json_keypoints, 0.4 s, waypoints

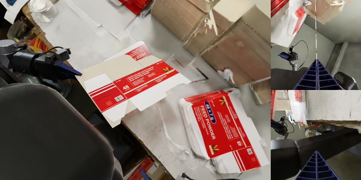R 49 -238 65, 14 87 -47, -8 -47 -88, 0. L 164 168 197, 51 -85 8, 45 35 82, 2. Camera 193 -70 739, 11 10 -99, 68 -74 0
{"right": {"points": [31.6, -342.0, 122.1, 49.7, -233.1, 74.0, 48.1, -242.5, 56.4]}, "left": {"points": [102.3, 270.4, 187.6, 168.9, 171.8, 206.5, 158.7, 163.9, 188.2]}}

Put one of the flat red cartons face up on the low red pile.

{"right": {"points": [31.5, -342.0, 122.1, 49.7, -233.1, 74.0, 48.0, -242.4, 56.4]}, "left": {"points": [147.7, 228.5, 223.9, 205.4, 124.1, 240.9, 188.1, 115.6, 235.3]}}
